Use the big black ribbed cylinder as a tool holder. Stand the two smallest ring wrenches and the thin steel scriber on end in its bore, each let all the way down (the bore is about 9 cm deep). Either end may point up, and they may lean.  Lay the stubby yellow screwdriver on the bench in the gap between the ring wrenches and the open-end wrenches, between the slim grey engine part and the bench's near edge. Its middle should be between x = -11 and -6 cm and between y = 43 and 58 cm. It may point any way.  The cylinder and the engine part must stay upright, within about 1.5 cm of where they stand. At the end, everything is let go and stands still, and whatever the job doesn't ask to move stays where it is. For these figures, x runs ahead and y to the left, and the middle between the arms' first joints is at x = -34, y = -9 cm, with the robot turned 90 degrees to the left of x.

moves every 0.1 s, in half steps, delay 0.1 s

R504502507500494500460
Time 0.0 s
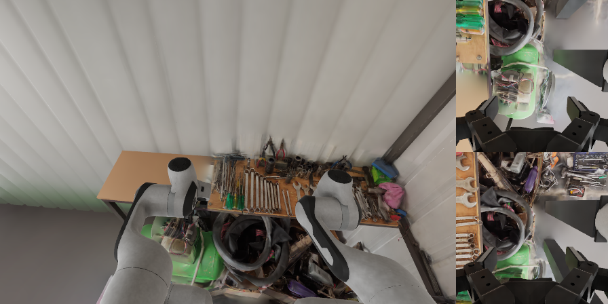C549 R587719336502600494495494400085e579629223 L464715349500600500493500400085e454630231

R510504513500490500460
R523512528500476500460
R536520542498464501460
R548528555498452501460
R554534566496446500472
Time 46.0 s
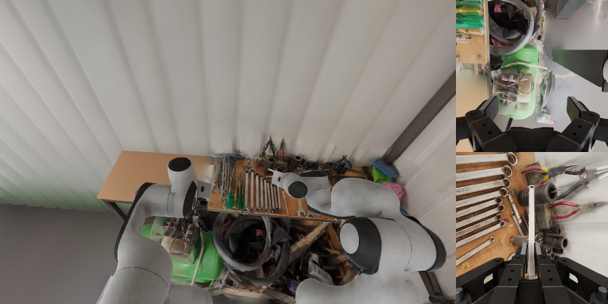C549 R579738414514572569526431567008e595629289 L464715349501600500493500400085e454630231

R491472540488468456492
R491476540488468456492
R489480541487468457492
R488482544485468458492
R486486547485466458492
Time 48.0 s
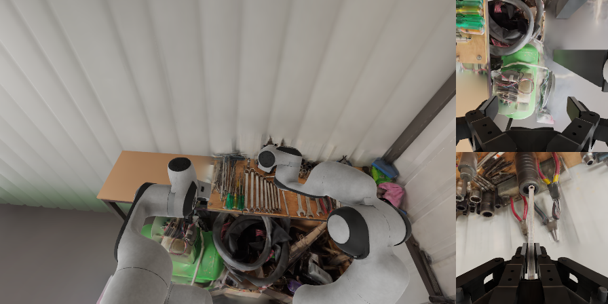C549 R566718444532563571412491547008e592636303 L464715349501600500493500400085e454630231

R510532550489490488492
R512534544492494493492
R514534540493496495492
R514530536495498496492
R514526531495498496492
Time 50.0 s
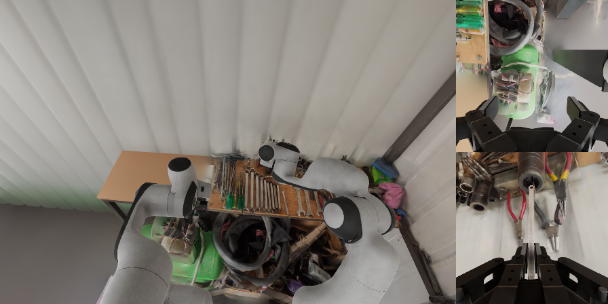C549 R569726456532564570409501541008e595646314 L464715349501600500493500400085e454630231

R497496495
R499496494
R500496496
R501496495
R501496495
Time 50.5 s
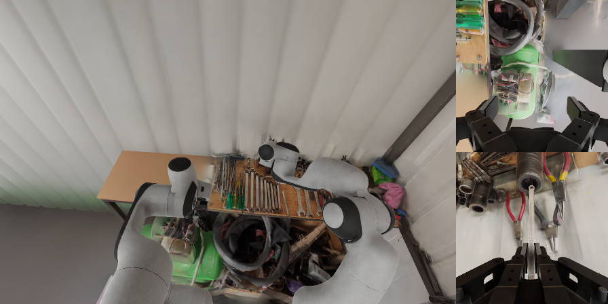C549 R568726456532565569409500542008e595646314 L464715349501600500493500400085e454630231

R501496495
R502496496
R502496496
R502496496
R502496496
R502498496
R502500496
R502502496
R501502495
R501502495
R499506498
R497508502
R494512506
R494516510
R493518511
R489522513
R488528516
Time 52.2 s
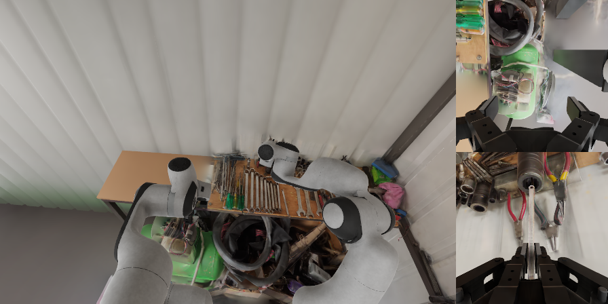C549 R568725455533565569409501542008e595646314 L464715349501600500493500400085e454630231

R488528519
R488532519
R489532520
R490530522
R491530524503500498492
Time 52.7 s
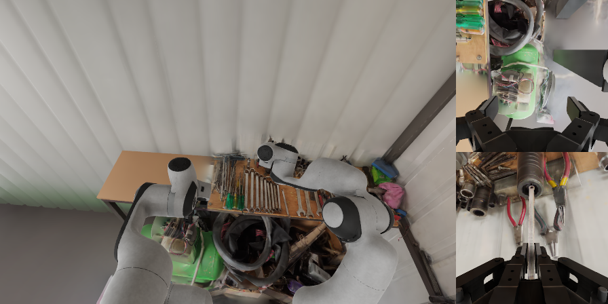C549 R568728455532566568409501542008e595647314 L464715349501600500493500400085e454630231

R492530526
R490528527
R491528528503498498492
R491534528
R491536528
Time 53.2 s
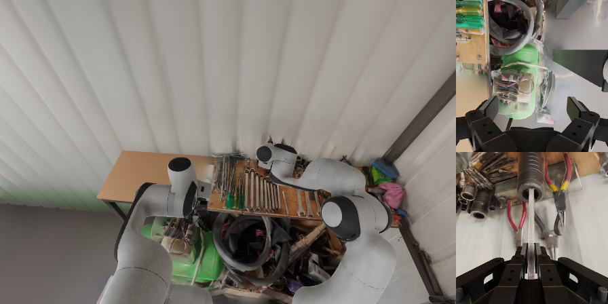C549 R568730455533566567409502542008e594647315 L464715349501600500493500400085e454630231

R489542529
R489548529502500499492
R488550528
R488550528
R487542530503498498492
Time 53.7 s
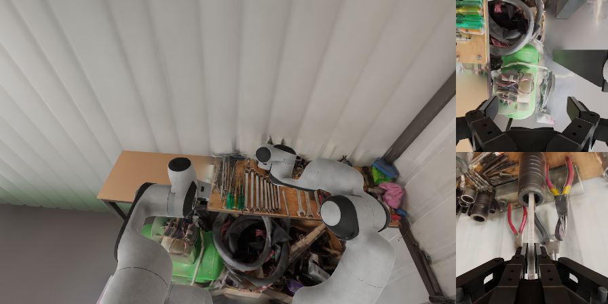C549 R568734455534567566409504542008e594649316 L464715349501600500493500400085e454630231

R488532532505498497492
R488528532505498497492
R489526534505500497492
R491526533506500499492
R491528533506498499492
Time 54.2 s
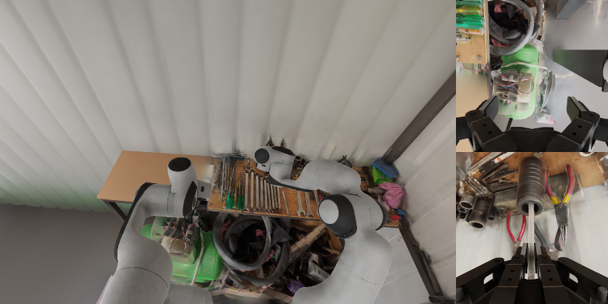C549 R567738455534568565409505542008e594651318 L464715349501600500493500400085e454630231

R491530533506498499492
R491528533506498499492
R491528533505498497492
R489530534507500496492
R489528534507500496492
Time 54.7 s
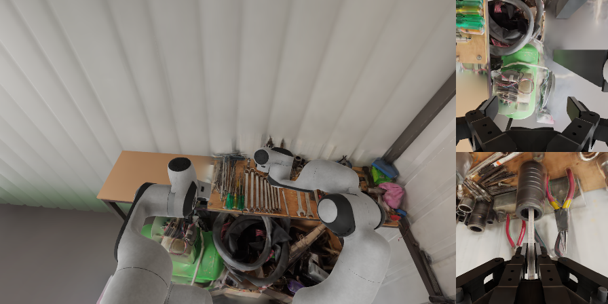C549 R567741455534568564409506542008e594652320 L464715349501600500493500400085e454630231

R489530534507498496492
R489530534506498499492
R491528533506500499492
R491528533506500499492
R491530533506500499492
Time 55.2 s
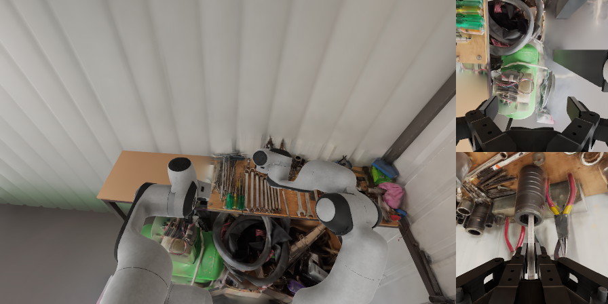C549 R566744455535569564409507542008e594654321 L464715349501600500493500400085e454630231

R491528533508498498492
R491530533508498498492
R491532533508500498492
R491530533506500499492
R491530533506500499492
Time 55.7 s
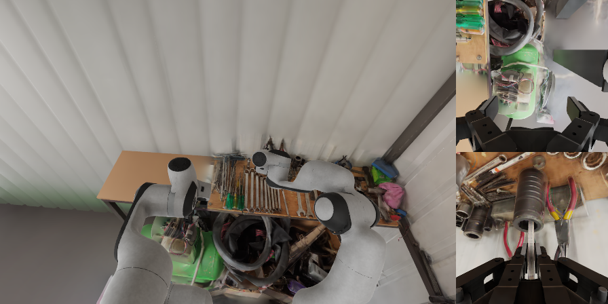C549 R566747456535569563409508541008e594656322 L464715349501600500493500400085e454630231

R491530533508500498492
R490528531508500498492
R490530531508500498492
R491532528508500498492
R491536528507500500492
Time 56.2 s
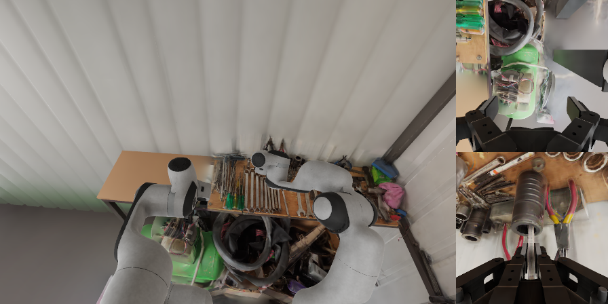C549 R566749456536569563409509542008e593657323 L464715349501600500493500400085e454630231

R493542527507500500492
R493548527507500500492
R493550527507500500492
R500500500500500500492
R500500500
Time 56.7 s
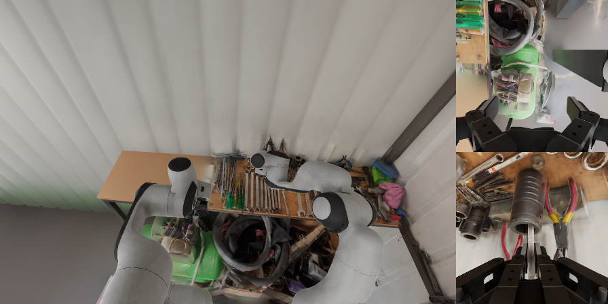C549 R566749457536568564410509542008e593658324 L464715349501600500493500400085e454630231

hold
hold
hold
hold
R500502500500500500514 L500500500500500500460
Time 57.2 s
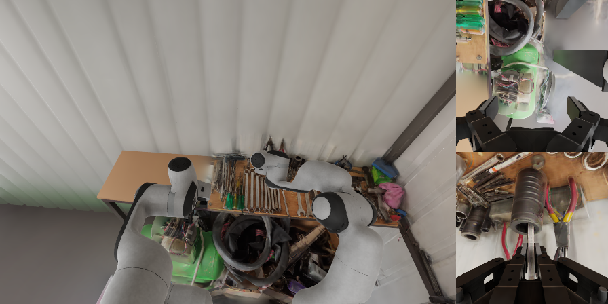C549 R566749457536568564410509542008e593657324 L464715349501600500493500400085e454630231

R500502500500500500512 L500500500500500500460
R500502500500500500512 L500500500500500500460
L500500500500500500460
R495500491 L500500500500500500471
R491498484 L500500500500500500482
